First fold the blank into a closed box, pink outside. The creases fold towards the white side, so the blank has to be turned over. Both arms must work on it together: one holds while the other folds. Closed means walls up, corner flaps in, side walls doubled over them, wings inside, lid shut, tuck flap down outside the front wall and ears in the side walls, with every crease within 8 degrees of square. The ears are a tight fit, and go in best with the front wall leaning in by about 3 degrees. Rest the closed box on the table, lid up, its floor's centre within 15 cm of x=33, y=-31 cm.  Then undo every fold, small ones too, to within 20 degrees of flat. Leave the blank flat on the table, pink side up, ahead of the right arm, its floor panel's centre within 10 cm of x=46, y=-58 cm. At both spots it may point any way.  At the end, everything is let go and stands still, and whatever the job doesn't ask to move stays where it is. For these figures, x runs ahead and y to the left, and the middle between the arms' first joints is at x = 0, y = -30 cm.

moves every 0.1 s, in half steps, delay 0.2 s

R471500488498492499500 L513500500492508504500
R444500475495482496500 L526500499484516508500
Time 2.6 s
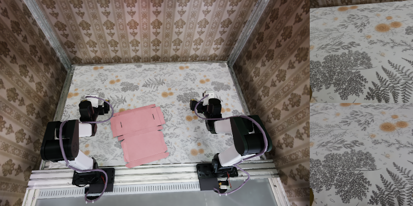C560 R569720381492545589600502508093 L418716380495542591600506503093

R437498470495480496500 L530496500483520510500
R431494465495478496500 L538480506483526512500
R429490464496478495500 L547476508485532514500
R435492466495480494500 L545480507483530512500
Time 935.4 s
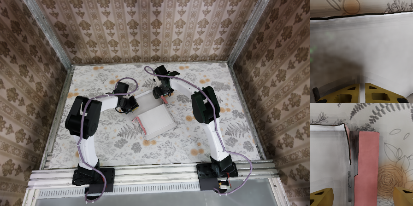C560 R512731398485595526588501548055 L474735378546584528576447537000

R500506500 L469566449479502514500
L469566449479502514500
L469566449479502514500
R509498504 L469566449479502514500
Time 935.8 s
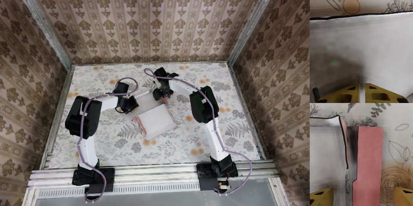C560 R512734397486596525588501548055 L474735378546584528576447537000

R518498509 L469566449479502514500
R523498512 L469566449479502514500
R532498517 L469566449479502514500
R534498518 L469566449479502514500
R532498517 L469566449479502514500
R520498510 L469566449479502514500
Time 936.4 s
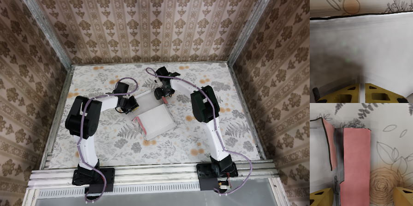C560 R515734399486596525589500546055 L474735378546584528576447537000

R515498506 L469566449479502514500
R520494507 L469566449479502514500
R521490508 L469566449479502514500
R523486510 L469566449479502514500
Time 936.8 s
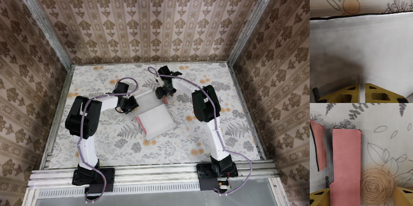C560 R516734400485596525588501547055 L474735378546584528576447537000

R526480512 L469566449479502514500
R530478513 L469566449479502514500
R534476515 L469566449479502514500
R537472518 L469566449479502514500
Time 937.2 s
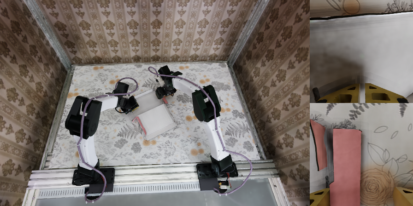C560 R516734400484596524588502548055 L474735378546584528576447537000

R541470519 L469566449479502514500
R546472522 L469566449479502514500
R547476521 L469566449479502514500
R538476519 L469566449479502514500
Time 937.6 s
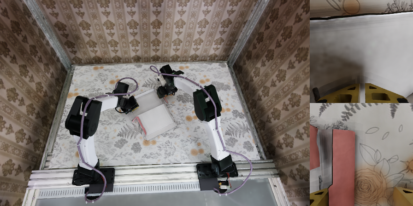C560 R519734401484596524588503547055 L474735378546584528576447537000

R532478517 L469566449479502514500
R532478517 L469566449479502514500
R534480518 L469566449479502514500
R534482518 L469566449479502514500
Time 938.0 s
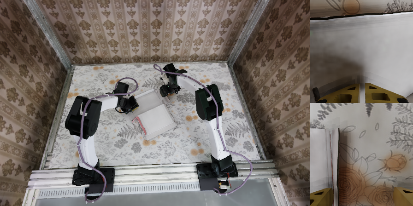C560 R523734404484596525588502547055 L474735378546584528576447537000

R531484516 L470566450481502516500
R525486514 L470566450480502517500
R522488511 L470566450480500517500
R518488509 L469566449478500516500
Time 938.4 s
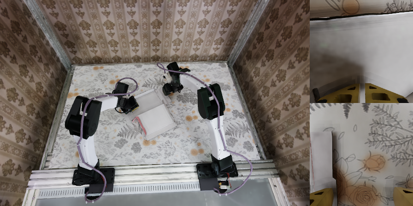C560 R528733406485596526589502546055 L474735378547584528576446536000

R512490504 L470566450478500516500
R509490502 L470566450478500516500
R504490501 L470566450478500516500
R504490501 L470564450478500516500
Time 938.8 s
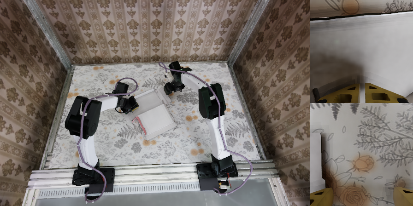C560 R529733407485595526589501546055 L474735378547584528576446536000

R504490501 L470564450478500516500
R504492498 L470564450478500516500
R504496498 L469566449478500516500
R502500497 L470566450478500516500
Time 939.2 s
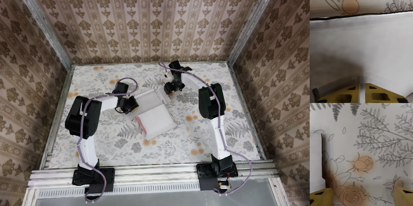C560 R530732408486595526588501547055 L474735378547584528576446536000

L470566450478500516500
L470566450478500516500
L470564450478500516500
L470564450480500517500
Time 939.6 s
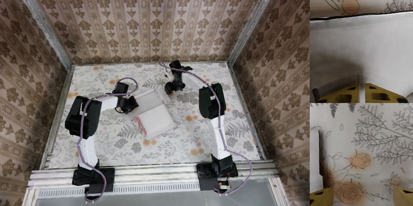C560 R530732407486596525588500548055 L474735378547584528576446536000

R488496496 L470564450478500516500
R482492491 L470566450478500516500
R471494485 L470566450478500516500
R468496483 L469566449478500516500
R469498484 L470564450478500516500
R475498486 L469566449478500516500
R484496491 L470566450478500516500
R492506494 L470566450478500516500
R492512494 L470564450480500517500
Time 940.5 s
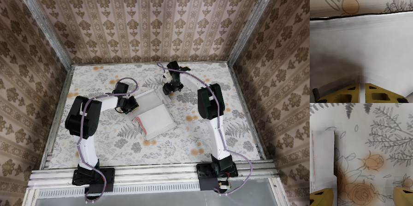C560 R527732406485596524587501549055 L474735378547584528576446536000

R492518494 L470566450478500516500
R492518494 L470566450478500516500
R491522496 L470564450478500516500
R490524497 L469566449478500516500
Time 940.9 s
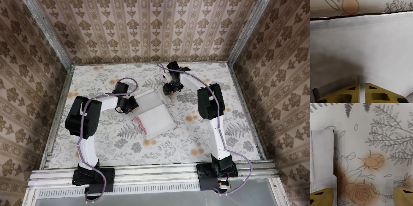C560 R527733405486596524588501548055 L474735378547584528576446536000

R491528496 L470566450478500516500
R491530496 L470566450478500516500
R491526496 L470566450478500516500
R491522496 L470564450478500516500
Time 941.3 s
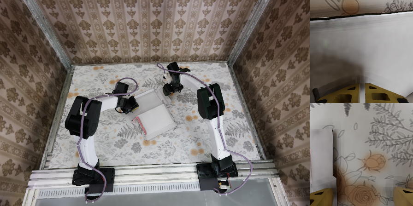C560 R527734405485596524588501548055 L474735378547584528576446536000

R491520496 L470566450478500516500
R491520496 L470566450478500516500
R491518496 L470564450478500516500
R492520494 L470566450478500516500
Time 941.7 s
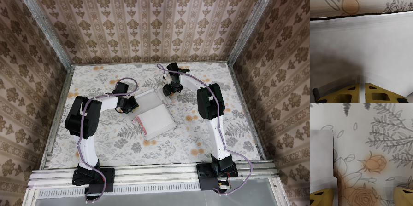C560 R527734406485596525588501548055 L474735378547584528576446536000

R494518495 L470566450478500516500
R496514495 L470564450478500516500
R496512495 L470566450478500516500
R496512495 L469566449478500516500
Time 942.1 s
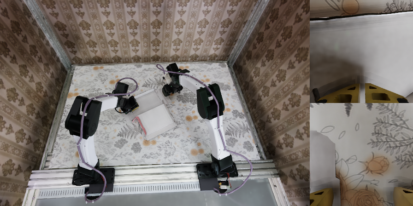C560 R527735405485596525588501548055 L474735378547584528576446536000

R496514495 L470566450478500516500
R496512495 L470566450478500516500
R496494495 L469566449478500516500
R495474494 L470566450478500516500
R473476482 L470566450478500516500
R452478471 L470566450478500516500
R432478461 L470566450478500516500
R421480452 L470566450478500516500
R445482451 L470566450478500516500
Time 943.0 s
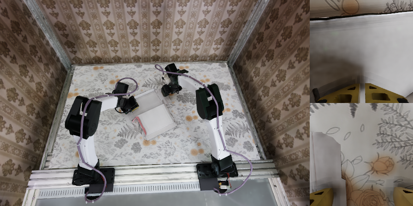C560 R523735404486596526588500547055 L474735378547584528576446536000

R469484451 L470566450478500516500
R495484451498504503500 L470564450478500516500
R500484440 L470566450478500516500
R506484432493498502500 L470566450478500516500
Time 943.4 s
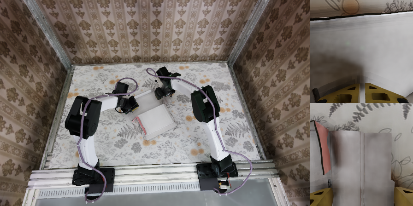C560 R515735400487595529589498546055 L474735378547584528576446536000

R508484426489496502500 L470566450478500516500
R503484440489494502500 L470566450480500517500
R496484452489494502500 L469564451480500517500
R502482464489494502500 L469564451480500517500
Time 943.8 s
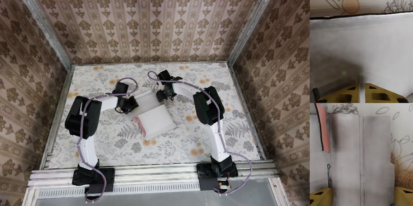C560 R517735395487594531589497545055 L474735378547584528576446536000

R514482468489494502500 L469566451480500517500
R522482471490494503500 L469566451480500517500
R532484474489494502500 L469566451480500517500
R538482473489494502500 L469564451480500517500
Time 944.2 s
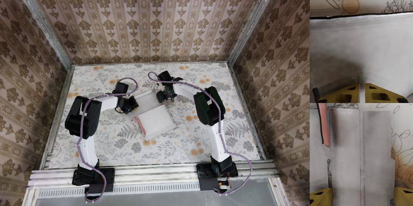C560 R518735394487594531589498545055 L474735378547584528576446536000

R539482475490494500500 L469564451480500517500
R544482475491494498500 L469566451480500517500
R538480479494494498500 L469566451480500517500
R538480479495494496500 L469566451480500517500
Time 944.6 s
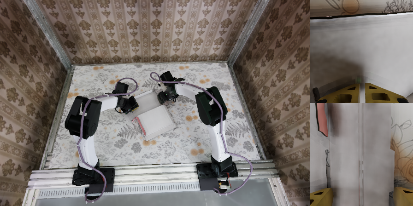C560 R520735392484595528589501546055 L474735378547584528576446536000

R537480478495494496500 L469566451480500517500
R538480476495496496500 L469566451480500517500
R538480476497496498500 L469566451480500517500
R533480480498496496500 L469566451480500517500
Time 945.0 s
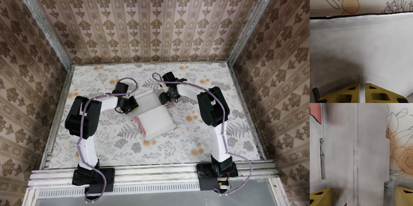C560 R522735390484595527589502547055 L474735378547584528576446536000

R529480485498496496500 L469566451480500517500
R527480488496496495500 L469566451480500517500
R527480488496496495500 L469566451480500517500
R527478488496496495500 L469566451480500517500
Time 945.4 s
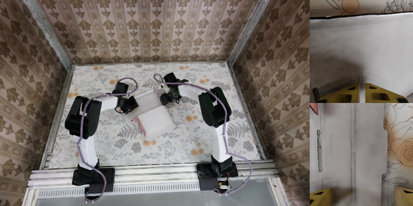C560 R523735390483595527589503546055 L474735378547584528576446536000

R527480488496496495500 L469566451480500517500
R524480488496496495500 L469566451480500517500
R518484489496498495500 L469566451480498517500
R510490490 L469566451478498516500
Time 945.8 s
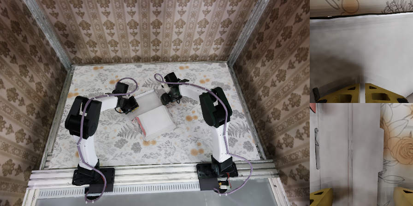C560 R525734389484595527588502547055 L474735378547584528576446536000

R502496494 L469564451480498517500
L469564451480498517500
R496496505 L469566451480498517500
R493494510 L469566451478498516500
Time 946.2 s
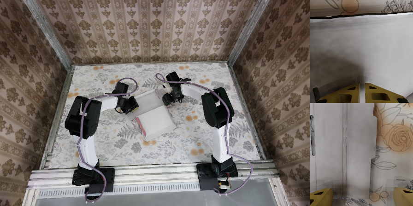C560 R527733387485596524588501548055 L474735378547584528576446536000

R492494511505500504500 L469564451480498517500
R492494511506500505500 L469564451480498517500
R492494511505500504500 L469566451478498516500
R493494510 L469566451480498517500
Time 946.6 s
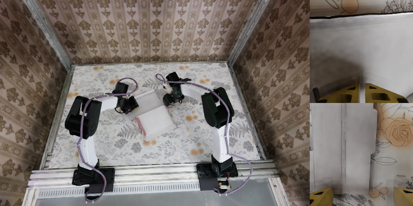C560 R527733387486596523588501548055 L474735378547584528576446536000

R493494510 L469566451478498516500
R493494510 L469564451480498517500
R493494510 L469566451478498516500
R494494508 L469566451478498516500
R494496508 L469566451478498516500
R495496506 L469564451478498516500
R496496505 L469564451480498517500
R498498503 L469566451480498517500
L469566451478498516500
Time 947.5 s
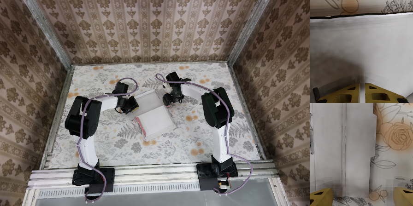C560 R527733387486596524588501548055 L474735378547584528576446536000

L469566451478498516500
L469564451480498517500
R488498513 L469564451480498517500
R479496524 L469566451478498516500
R472498537 L469566451478498516500
R474518531494502498500 L469566451478498516500
R475548513485502494500 L469564451480498517500
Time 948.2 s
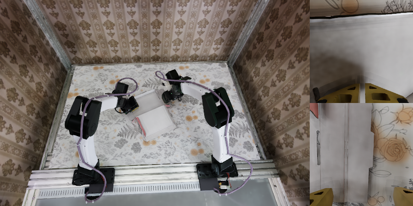C560 R523726394482593531588501548055 L474735378547584528576446536000

R474562498480502490500 L469566451480498517500
R466558495480502490500 L469566451478498516500
R464550498482502491500 L469566451478498516500
R462546494484502491500 L469564451478498516500
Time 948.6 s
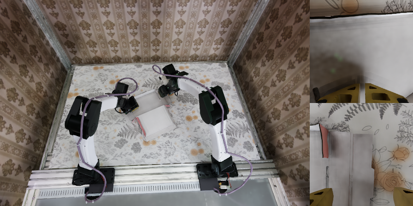C560 R519727400481593532587501549055 L474735378547584528576446536000

R463550489483504490500 L469564451478498516500
R474556491483504490500 L469566451478498516500
R483558500484504488500 L469566451480498517500
R494558508482506487500 L469564451478498516500
